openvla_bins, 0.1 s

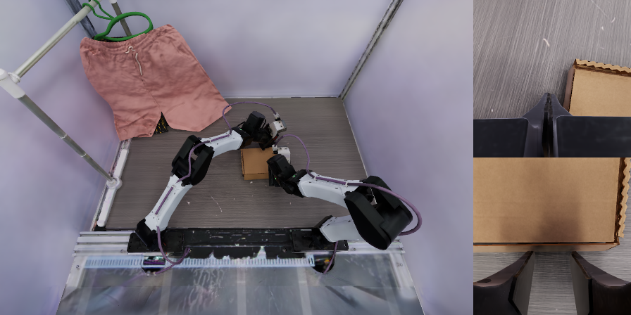R 174 88 908, -1 -16 99, 100 -8 0, 35. L 178 -64 985, 84 8 53, 23 84 -49, 0. Camera 855, -1 -49 -87

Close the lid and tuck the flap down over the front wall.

128 128 128 128 128 128 101 128 128 128 128 128 128 0
